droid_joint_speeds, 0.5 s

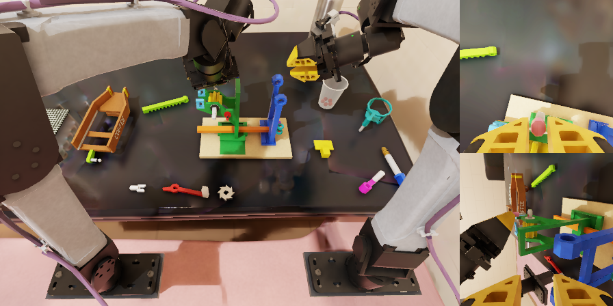R joints -5 106 89 -64 -62 4, 379 -134 213, 14 87 -47, 3 -48 -88, 20. L joints -36 99 82 -41 -23 -44, 389 47 178, 63 3 -78, 20 -97 12, 9. Camera -81 11 547, 57 -1 -82, -1 -100 0

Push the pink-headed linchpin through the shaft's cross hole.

[0.00, -0.01, -0.01, 0.01, 0.00, 0.00, 0.79, -0.03, 0.00, 0.00, -0.02, -0.01, 0.00, 1.00]
